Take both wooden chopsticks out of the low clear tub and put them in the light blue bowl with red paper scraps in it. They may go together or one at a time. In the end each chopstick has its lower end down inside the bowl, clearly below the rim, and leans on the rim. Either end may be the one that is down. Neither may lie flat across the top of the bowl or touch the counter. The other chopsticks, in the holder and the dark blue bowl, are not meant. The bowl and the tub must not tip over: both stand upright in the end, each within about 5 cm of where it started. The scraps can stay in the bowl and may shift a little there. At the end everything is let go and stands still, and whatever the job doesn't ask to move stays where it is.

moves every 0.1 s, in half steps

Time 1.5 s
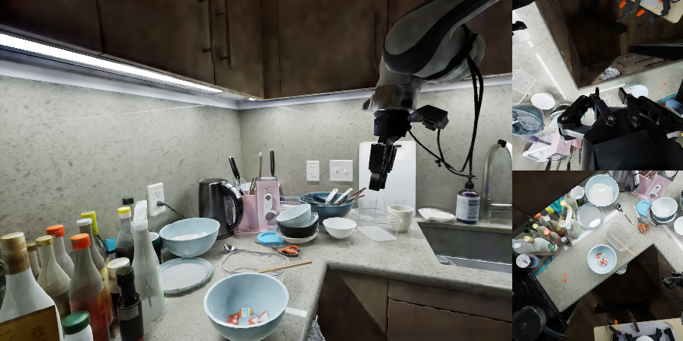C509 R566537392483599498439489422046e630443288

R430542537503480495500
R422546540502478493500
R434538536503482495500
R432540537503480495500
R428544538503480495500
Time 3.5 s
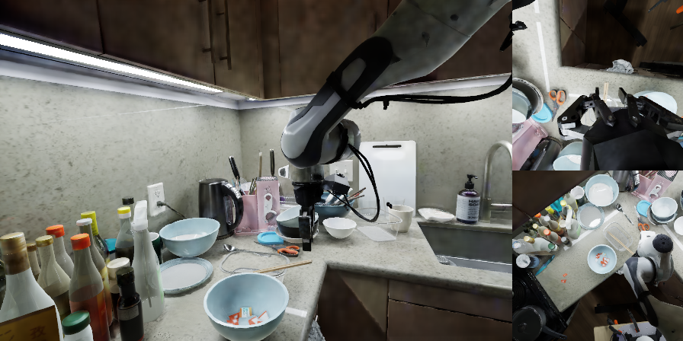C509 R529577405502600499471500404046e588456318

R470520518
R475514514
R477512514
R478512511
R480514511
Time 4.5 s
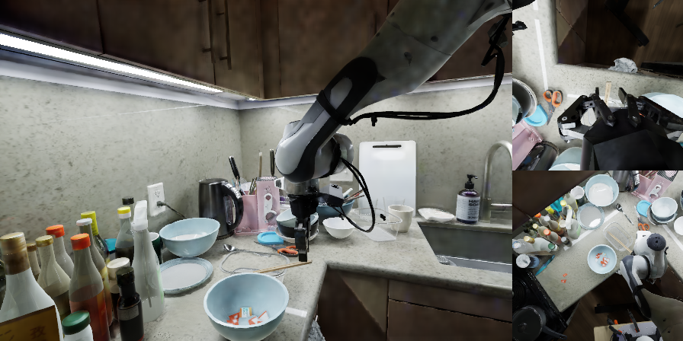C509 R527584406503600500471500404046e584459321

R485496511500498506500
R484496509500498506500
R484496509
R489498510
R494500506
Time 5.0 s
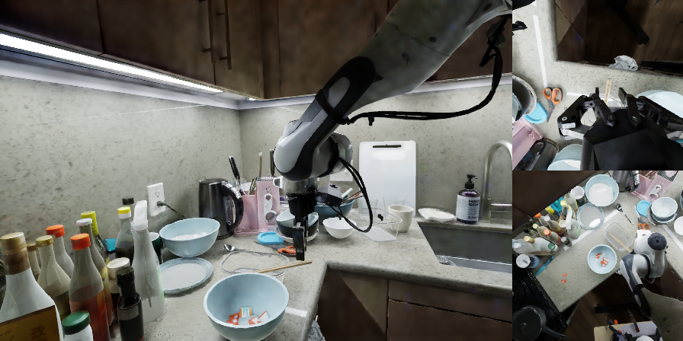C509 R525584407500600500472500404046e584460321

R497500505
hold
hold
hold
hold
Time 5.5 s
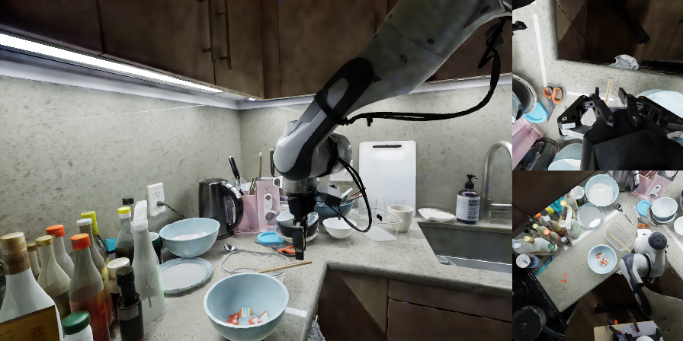C509 R525584407500600500472500404046e584460322

hold
R497518499
R495536497
R495554497
R496564499
R498556501
R500546500
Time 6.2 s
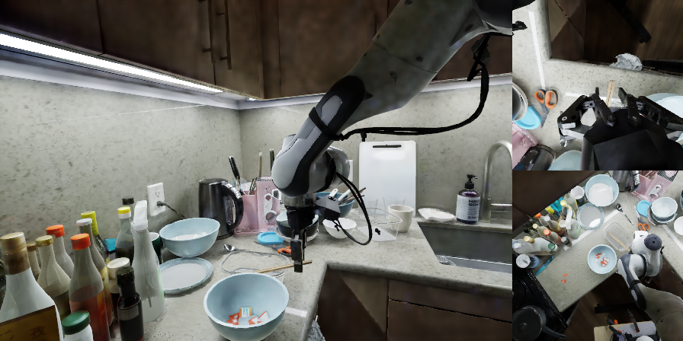C509 R524593407500600499472499404046e581463324

R501526502500500500460
R499510503500500500460
R499500503500500500460
R498496501502500499466
R498496501500500500475
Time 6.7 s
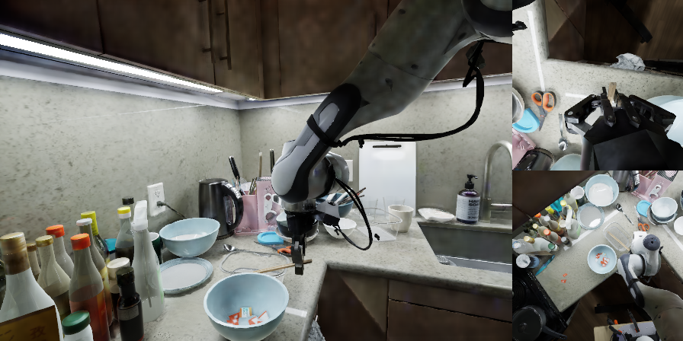C509 R524595407500600499472499404013e580465325

R499498498500500500484
R499498498500500500488
R499498498500500500488
R499498498500500500488
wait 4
R504474499
R508448498
R515402495
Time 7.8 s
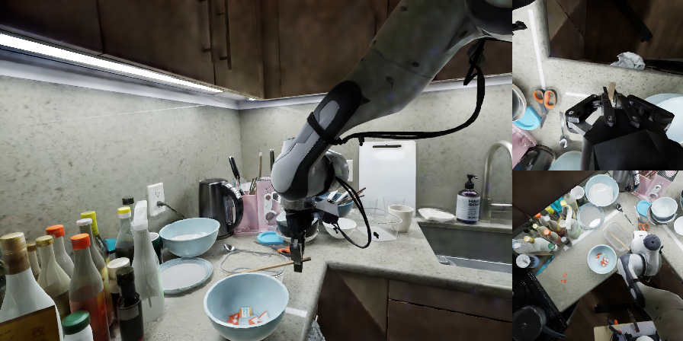C509 R523593408499600500472500404011e581463324

R524364490
R534342474
R539334458
R534380428500502494490
R529428402500502494490
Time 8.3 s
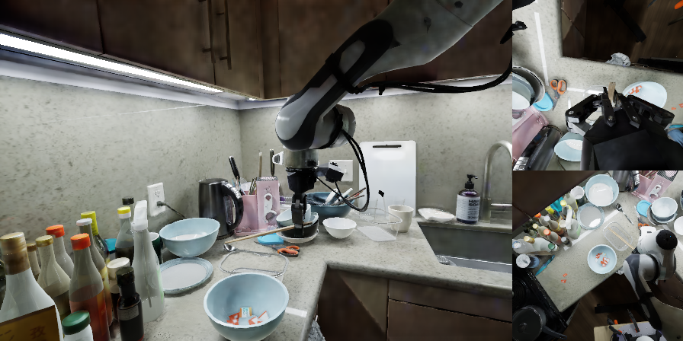C509 R524566404497600500473499404011e591454316

R526470386499502492490
R526496405499502492490
R525510408502502493490
R522518411503504495490
R517524404504504494490
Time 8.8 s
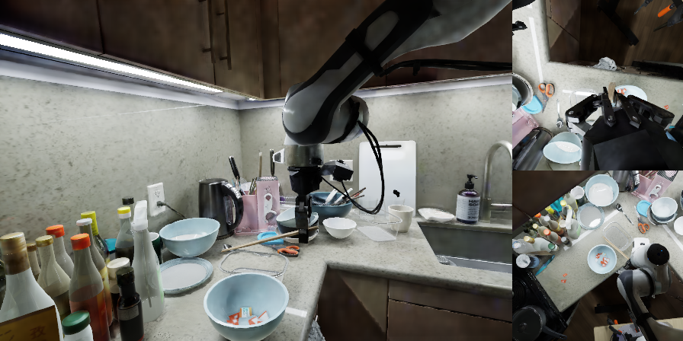C509 R524566388499600498473497404011e597449308

R516520419505502496490
R515520422505502496490
R515518430
R517518436
R515514443
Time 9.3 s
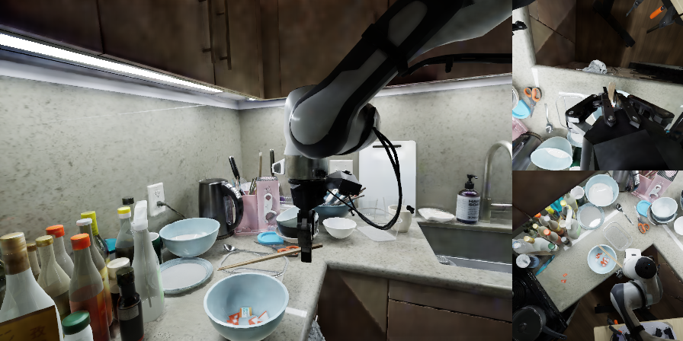C509 R523570375500600498473497404011e600447304

R516512451
R516506465
R516504472
R515504476
R515504474
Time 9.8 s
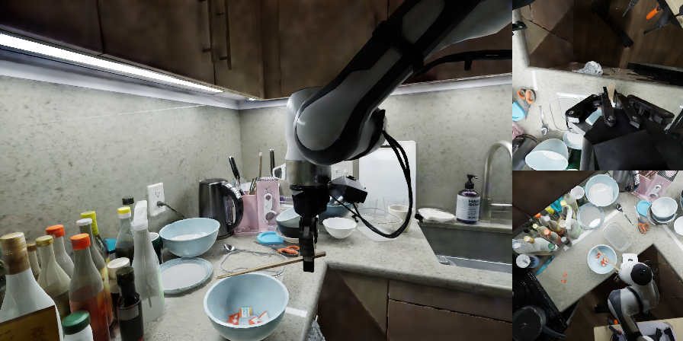C509 R523571369499600498473498404011e601446302

R515506474
R513506475
R513506475
R514504479
R514502485
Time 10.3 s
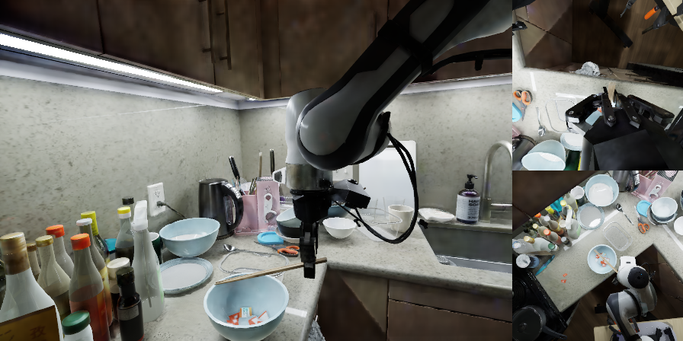C509 R522573366500600498473498404011e602446302

R515500489
R515498493
R515498493
R515498493
R513498494
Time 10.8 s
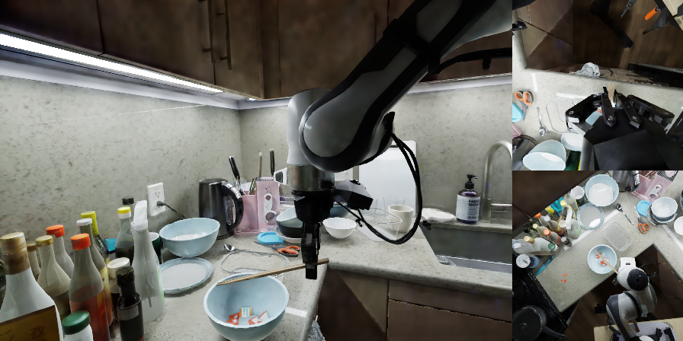C509 R523573365500600499472499404011e603446301

R509498495
R506500498
hold
hold
R499502504
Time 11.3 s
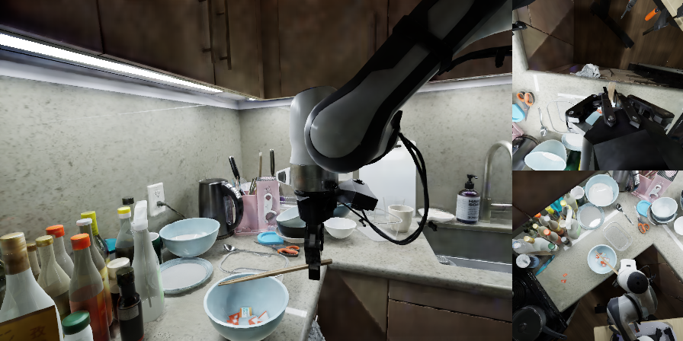C509 R525572364500600500472500404011e604445300

hold
hold
hold
hold
hold
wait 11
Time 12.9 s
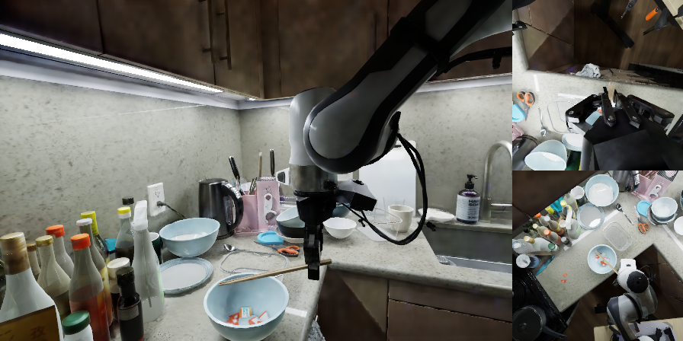C509 R524573365500600500472500404011e603446301

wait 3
R503516497
R503532495
R504554494
R505572490
R507574489
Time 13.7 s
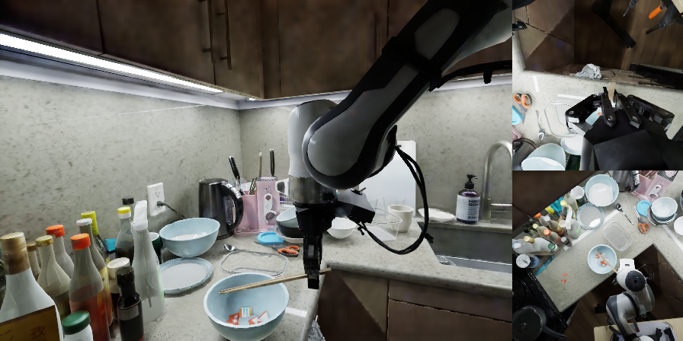C509 R524579365501600501472501404011e600447303

R505568488
R503550489
R500536487
R500520487
R500508485497502505490
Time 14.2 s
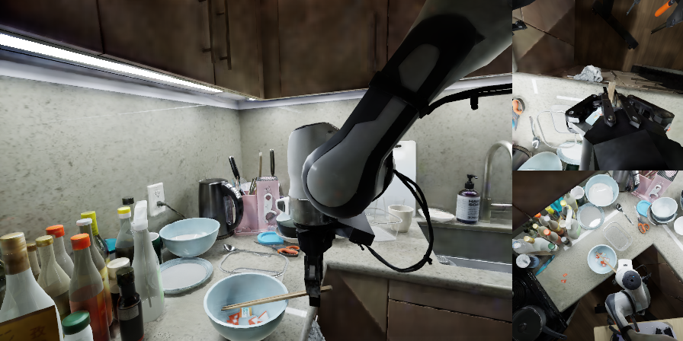C509 R525588366502600501473502404011e594449305

R500502485497502505525
R501500485496502506525
R501500485496502506524
R501500485497500505516
R504500486497500503508
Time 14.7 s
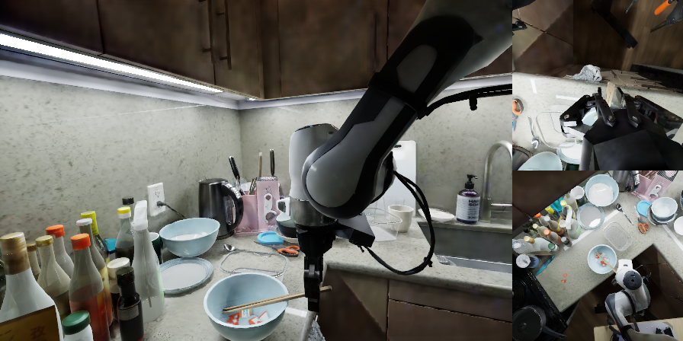C509 R525588365501600501472501404036e594449305

R505498488
R503496491
R503494495
R501494497
R502496499
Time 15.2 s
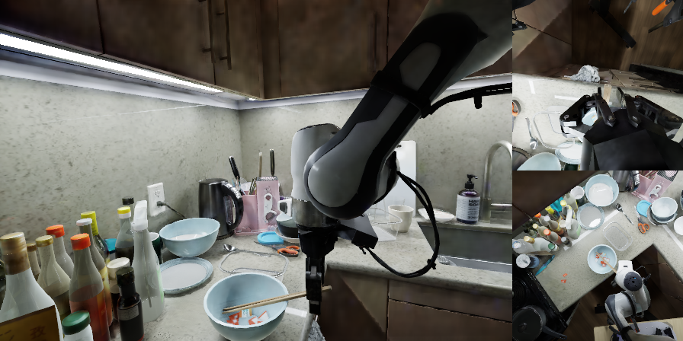C509 R525588364500600500472500404036e595449305

hold
hold
R501480504
R501460504
R504424501500500500540
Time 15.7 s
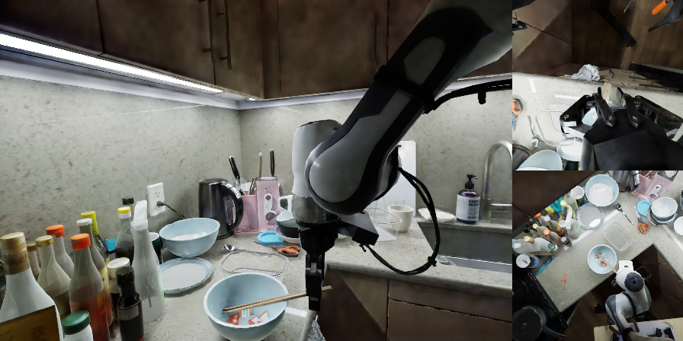C509 R524585364499600500472500404037e597448304

R510394497499500498540
R514386498501500496540
R517390501501500496537
R516426505503502495528
R515460508502502493519
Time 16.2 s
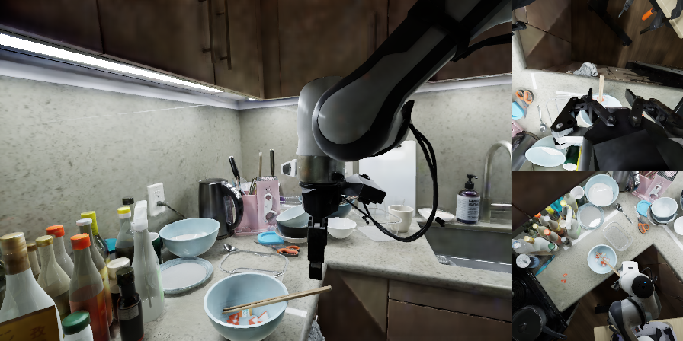C509 R525568362496600499473498404078e608444298

R511486509503502491511
R511502509503502491500
R509504510503502491500
R509504510501502491500
R505504509502502493500
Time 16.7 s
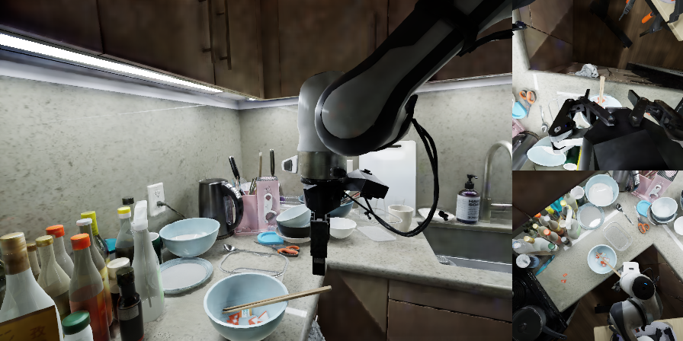C509 R527567362498600499473499404084e610444297

R501502508
R497500509
R496500508
R496500506
R497500503
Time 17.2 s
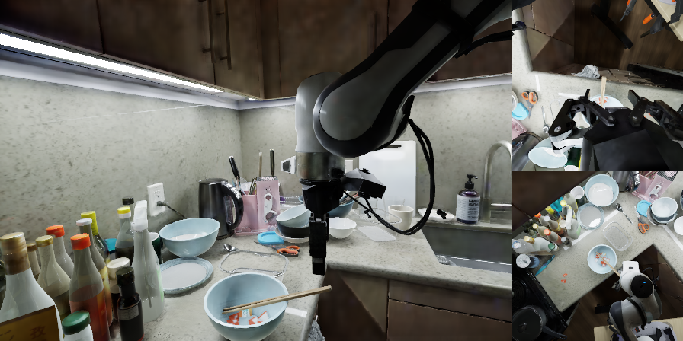C509 R527567363500600500472500404084e609444298

hold
hold
hold
hold
hold
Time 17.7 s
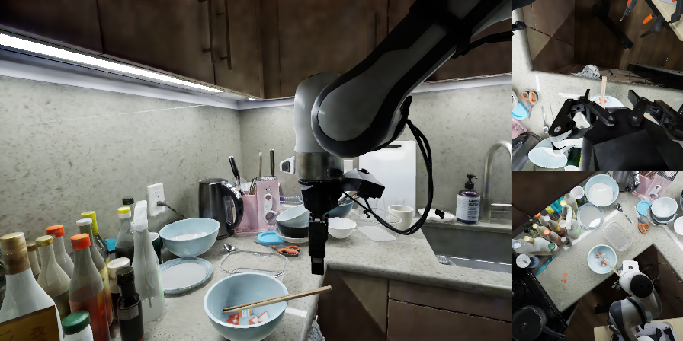C509 R526567363500600500472500404084e608444298

hold
hold
hold
hold
hold
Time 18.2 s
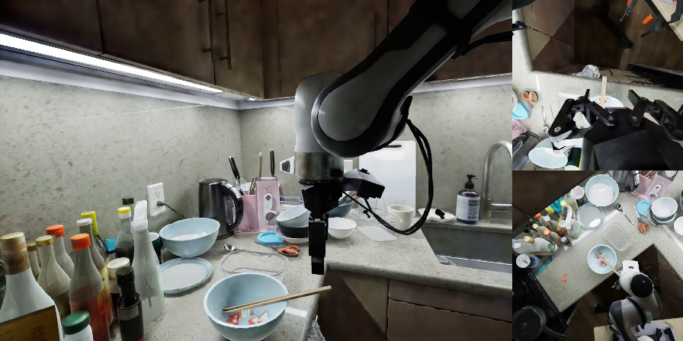C509 R527567364500600500472500404084e608444298

hold
hold
hold
hold
hold
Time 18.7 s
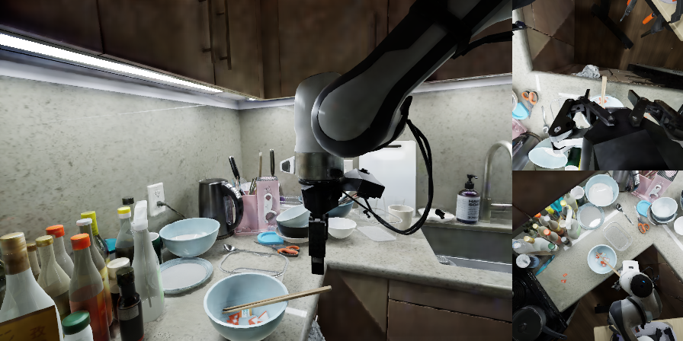C509 R527567364500600500472500404084e608444298

done
